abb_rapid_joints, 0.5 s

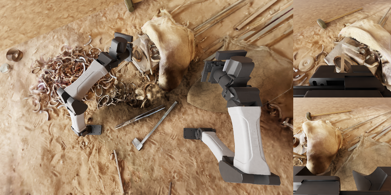R joints 1 71 71 -42 0 -1, 329 -382 209, 73 1 -69, 2 -100 1, 74. L joints -37 132 124 -35 -14 -12, 496 57 121, 71 -23 -67, -32 -95 -1, 9. Camera 119 -126 794, 15 11 -98, 2 -99 -11
T_ROB_R: MoveAbsJ [0.7,71.4,70.6,-42.4,-0.2,-0.8], vmax, fine, tool0;
T_ROB_R: g_MoveTo 73.9;
T_ROB_L: MoveAbsJ [-36.8,132.5,123.7,-35.0,-14.0,-11.9], vmax, fine, tool0;
T_ROB_L: g_MoveTo 9.4;

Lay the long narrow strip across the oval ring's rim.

T_ROB_L: MoveAbsJ [-37.7,139.2,133.6,-38.3,-19.7,-17.9], vmax, fine, tool0;
T_ROB_L: g_MoveTo 0.0;
